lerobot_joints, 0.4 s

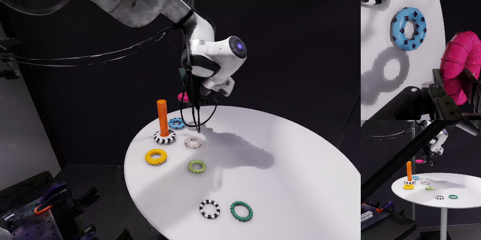R joints -11 39 2 -86 54 120 -20, 748 36 194, 23 69 -69, 23 65 72, 28. Camera 180 -472 501, 61 63 -48, 71 -70 -1
{"j1.pos": -10.7, "j2.pos": 39.5, "j3.pos": 1.9, "j4.pos": -85.9, "j5.pos": 54.3, "j6.pos": 120.4, "j7.pos": -20.5, "grip.pos": 31}

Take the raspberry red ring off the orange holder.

{"j1.pos": -9.0, "j2.pos": 58.4, "j3.pos": 1.4, "j4.pos": -65.8, "j5.pos": 53.4, "j6.pos": 125.0, "j7.pos": -14.7, "grip.pos": 0}
